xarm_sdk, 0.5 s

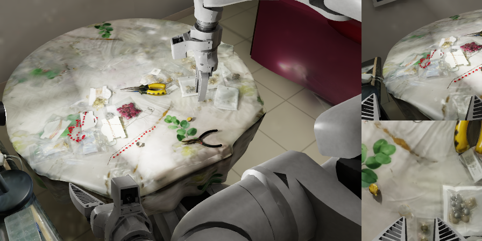R 568 -149 45, 1 3 -100, 93 -37 0, 35. L 357 253 102, 92 -2 -39, -13 -96 -26, 119. Camera -132 322 772, 61 -35 -71, -50 -87 0
right.set_servo_cartesian([567.7, -149.0, 44.6, 180.0, -2.1, 68.3])
right.set_gripper_position(249)
left.set_servo_cartesian([356.7, 252.6, 101.9, -145.7, -62.0, -38.8])
left.set_gripper_position(846)

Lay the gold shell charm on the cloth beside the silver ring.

right.set_servo_cartesian([543.2, -118.9, 48.9, 179.9, -2.1, 75.3])
right.set_gripper_position(255)
left.set_gripper_position(844)
